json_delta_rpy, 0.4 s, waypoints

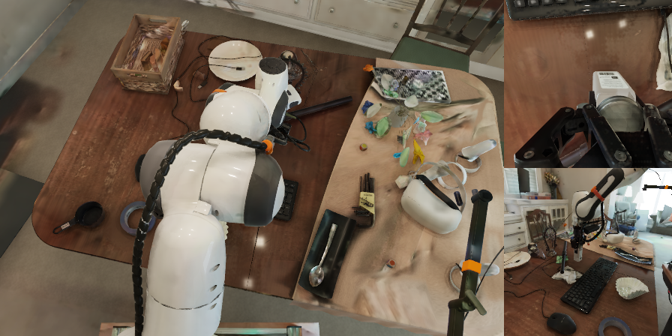R 662 -169 93, 2 -1 -100, 32 95 0, 44. Camera 52 -120 1071, 45 0 -89, 1 -100 0

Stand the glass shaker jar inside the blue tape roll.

{"arm": {"position": {"x": -8.2, "y": 3.2, "z": 72.6}, "rotation": {"roll": 0.3, "pitch": 1.0, "yaw": -0.1}, "grip": 0.05}}
